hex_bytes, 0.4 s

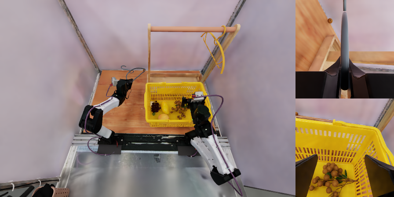R 281 679 413, 0 6 100, 99 -16 1, 89. L -151 751 626, 4 23 97, 32 -93 20, 8. Camera 956, -1 86 51, 100 2 0

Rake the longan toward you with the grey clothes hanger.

800800800800800800000796759A1B89780B6FDFFF
